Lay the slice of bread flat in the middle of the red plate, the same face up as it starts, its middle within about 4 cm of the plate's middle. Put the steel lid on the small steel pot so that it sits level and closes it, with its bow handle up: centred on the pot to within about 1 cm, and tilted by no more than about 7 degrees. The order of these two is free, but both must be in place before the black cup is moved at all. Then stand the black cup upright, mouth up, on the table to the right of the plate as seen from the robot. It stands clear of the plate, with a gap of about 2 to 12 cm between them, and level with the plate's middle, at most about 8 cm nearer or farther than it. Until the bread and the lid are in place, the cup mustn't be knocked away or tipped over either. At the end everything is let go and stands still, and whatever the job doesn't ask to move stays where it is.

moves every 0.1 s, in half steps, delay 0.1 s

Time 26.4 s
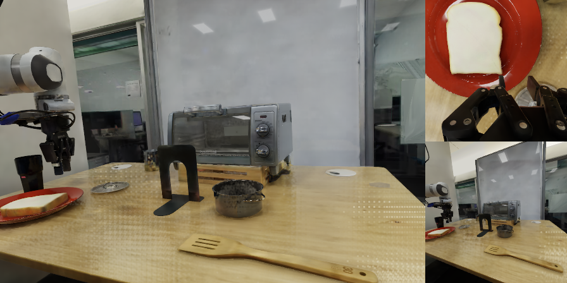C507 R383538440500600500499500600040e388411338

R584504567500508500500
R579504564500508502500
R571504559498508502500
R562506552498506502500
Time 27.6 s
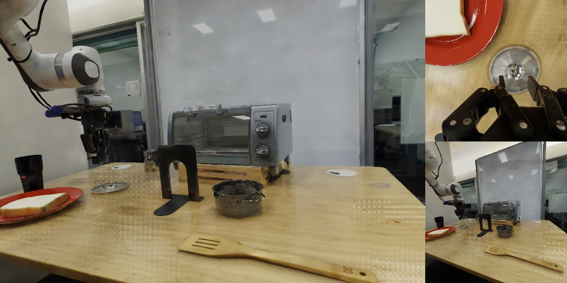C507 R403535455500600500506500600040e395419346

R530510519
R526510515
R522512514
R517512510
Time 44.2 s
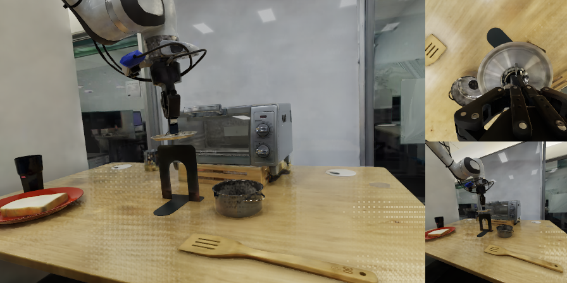C507 R472512413504600500465502594003e406404320

R577510486499474510497
R562510493501478510497
R565510491501478510497
R569510490501476508497
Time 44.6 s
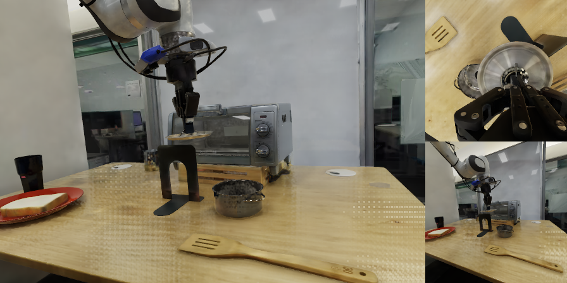C507 R483512408504600499457503590003e409405321

R579508485501474508497
R564508493501478508497
R567508491501478510497
R571510490501476510497
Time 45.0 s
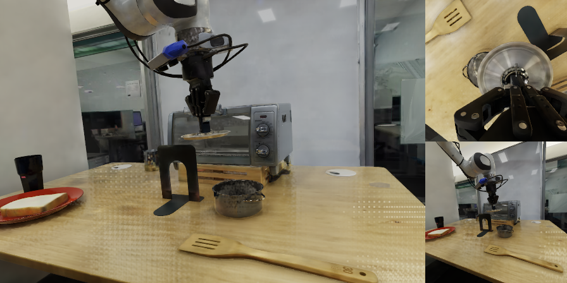C507 R493512403504600499448503586003e413407321

R573510490503474510497
R562526495503478508497
R546544501503484508497
R525562511503488508497
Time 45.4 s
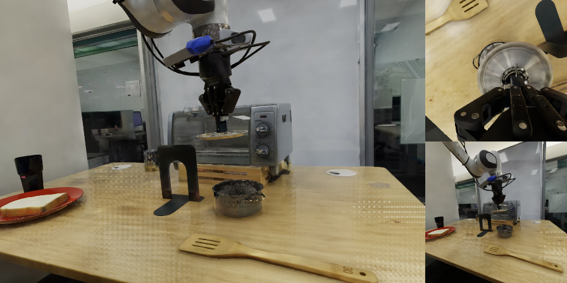C507 R502512399504600499441503581003e417409321

R514574519503492508497
R511560523505492506497
R511556523505494506497
R509550523507494505497
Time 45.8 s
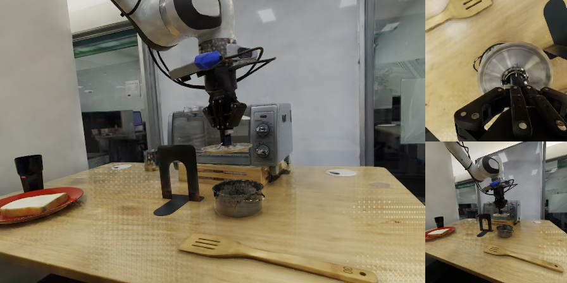C507 R504521398502600497439504579003e420412323

R508546521506494503497
R506540521506494503497
R506538517506494503497
R504534518504496504497
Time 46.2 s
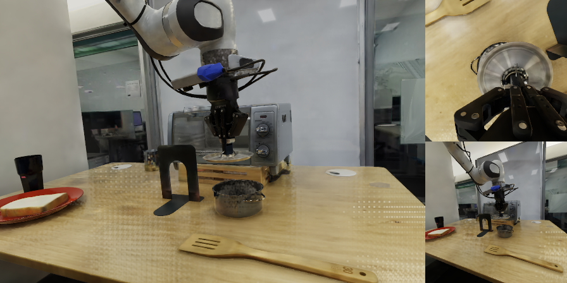C507 R504525399502600497439503579003e422414325

R504534516505496506497
R502534516504496504497
R504534516506496503497
R504532516506496503497
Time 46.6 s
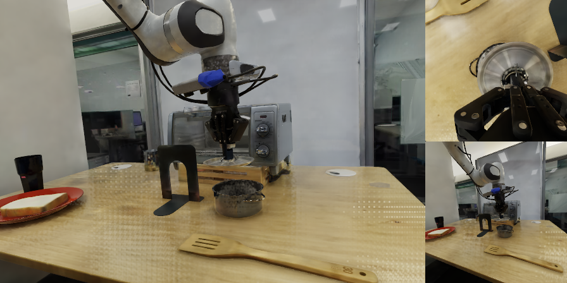C507 R504528399502600497439503579003e423415325

R502528516506496503497
R502522516504496504497
R502516514504496504497
R502514514504496504497
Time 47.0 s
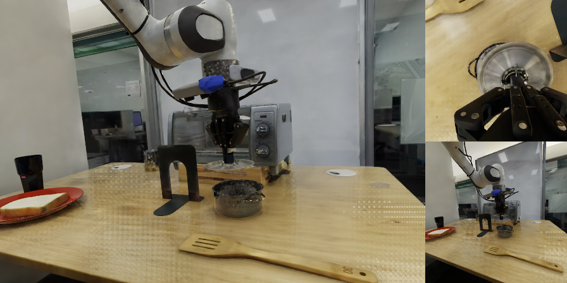C507 R505531399502600497439503579003e423415326

R502514516504496504497
R502514516504496504497
R504512514504496504497
R505508511
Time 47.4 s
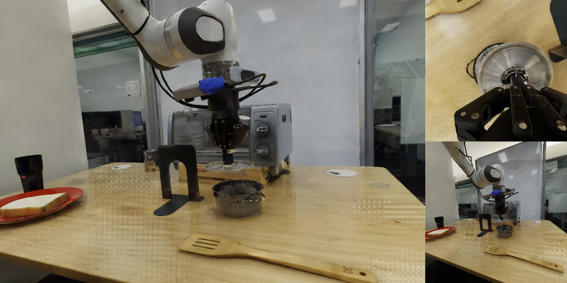C507 R504531399501600498438502579003e424416326

R507504509
R507500505
R504498502
hold
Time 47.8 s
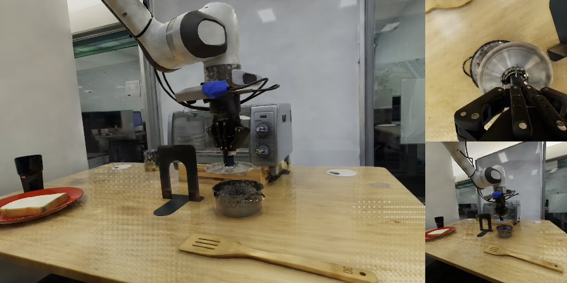C507 R505532401500600500437500578003e424417327

hold
hold
R496500498
R496500498
R498500498
R498500496
R498500496
R498500496
R498500498
R496500498
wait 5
R507504489
R516510478
R519518474
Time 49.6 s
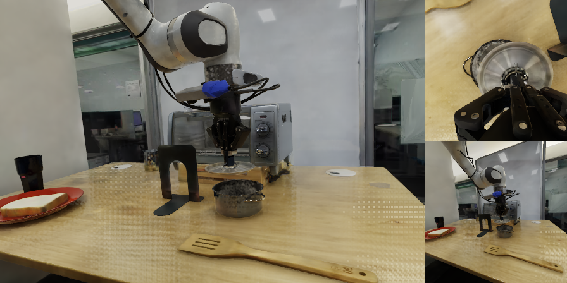C507 R505532400500600499437500578003e425417327

R521524472
R518528480
R513528489
R510528497
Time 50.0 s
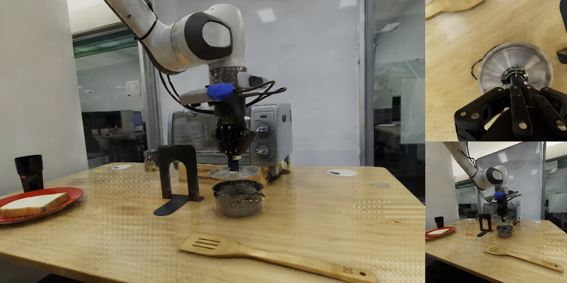C507 R507535396499600498438501578003e426418327

R508528503
R508526503
R508522503
R508520503
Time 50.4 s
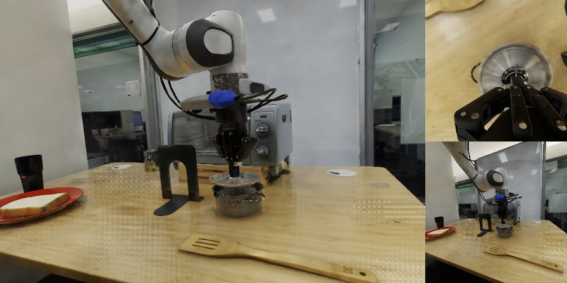C507 R507538396499600498438501579003e427419327

R508518503506498497497
R508516503506498497497
R508516503
R508516503
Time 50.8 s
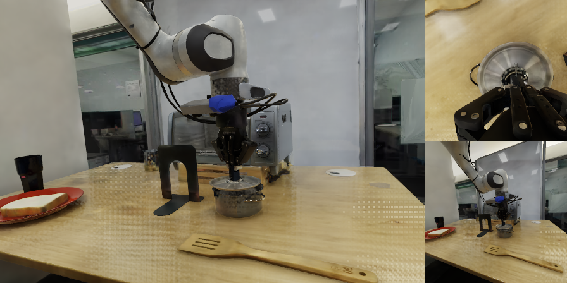C507 R507540396499600498438501578003e427420328

R508516503
R508514503
R508510503
R508508503
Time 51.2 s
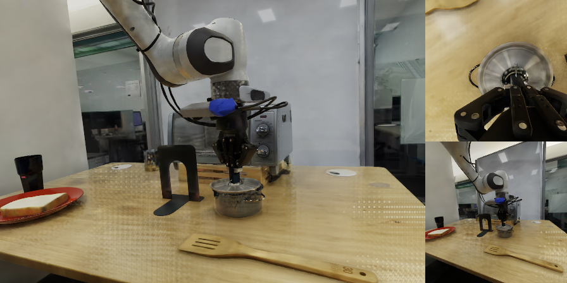C507 R507542396499600498438501578003e428420328

R508506503
R506506501
R504504502
hold
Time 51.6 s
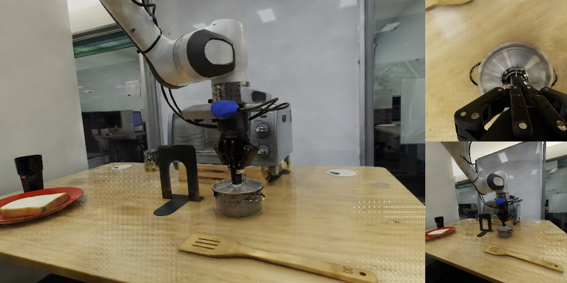C507 R508543396500600499438501578003e428420328

R498500504
R496498502
hold
hold
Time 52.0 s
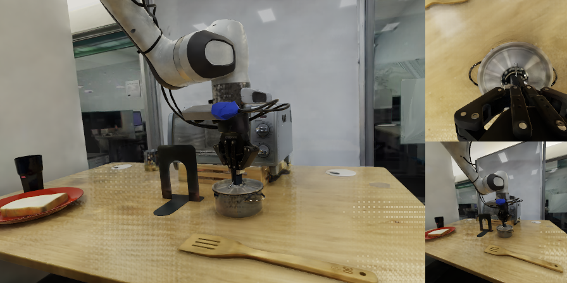C507 R508543396500600500437500578003e428420328

hold
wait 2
R500498498498500500537
R500498498498500500537
R500498498498500500535
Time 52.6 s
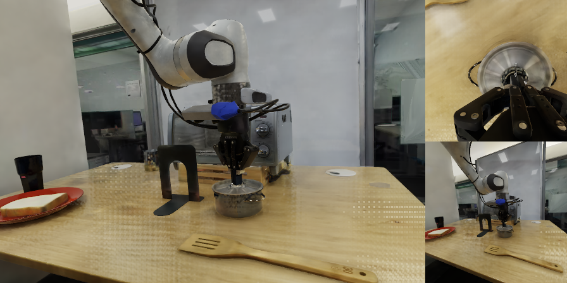C507 R508543396500600500437500578009e428420328

R500498498498500500527
R500498498498500500518
R500498498498500500510
hold
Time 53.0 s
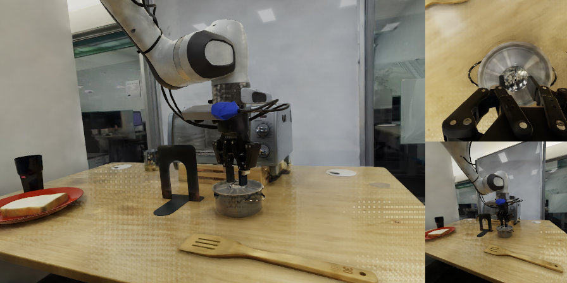C507 R508543396500600500437500578040e428420328

hold
hold
hold
hold
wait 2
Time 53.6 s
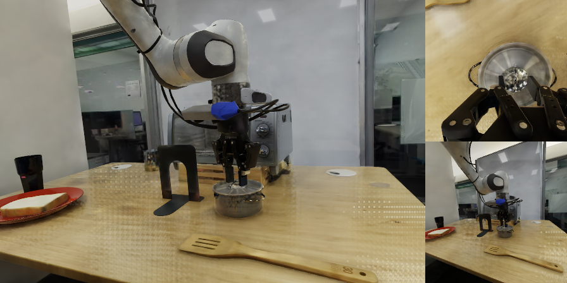C507 R508543396500600500437500578041e428420328

hold
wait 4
R498482502
R498464502502500498500
R489424505
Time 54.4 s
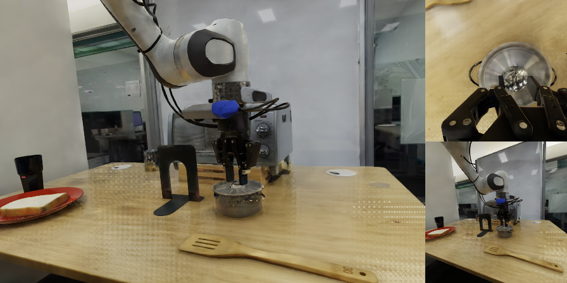C507 R508542396500600500437500578041e428420327

R477390507504502496500
R449372512504502496540
R425366516504502496540
R403404517504502496540
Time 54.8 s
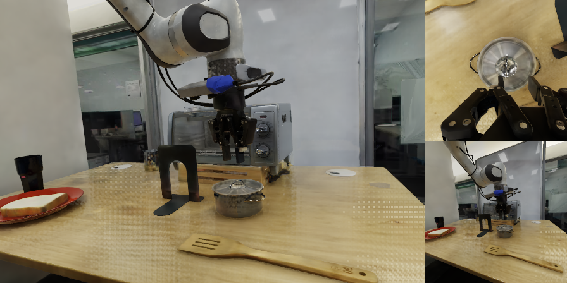C507 R506527399502600501437500578046e423415325

R393442516502502496537
R391474514502502498528
R420496505502502498520
R424502508502502498511
